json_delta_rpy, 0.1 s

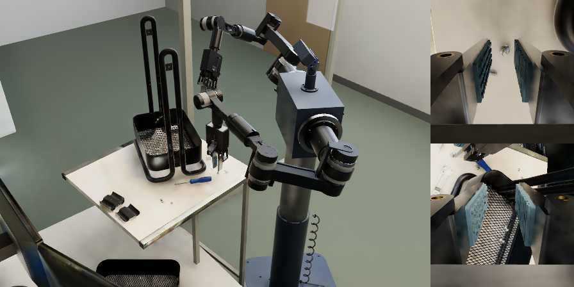R 404 -167 305, 25 62 -74, 61 49 62, 25. L 364 -16 50, -1 -2 -100, 71 -71 1, 20. Camera 539 1559 1251, -9 -82 -56, -99 10 0

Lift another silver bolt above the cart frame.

{"right": {"grip": 0.32}, "left": {"position": {"x": 0.9, "y": 1.1, "z": -0.5}, "grip": 0.25}}
